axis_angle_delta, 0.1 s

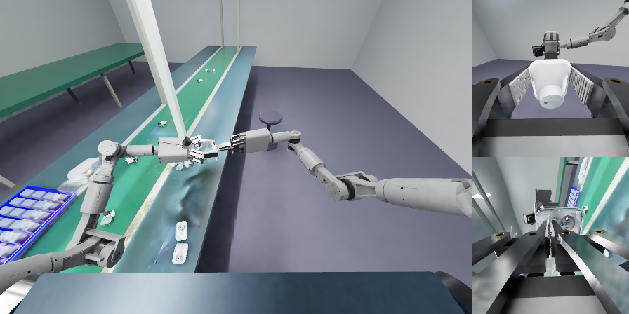R 541 64 390, -21 98 -3, 9 -1 -100, 1. L 535 90 390, 25 -95 -18, -97 -24 -9, 56. Base. Camera 56 0 815, 71 0 -70, 0 -100 -1

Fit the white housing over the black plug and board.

right position: 0.0 0.0 -0.1; gripper: 4.2
left position: 0.0 0.0 0.0; gripper: 5.2
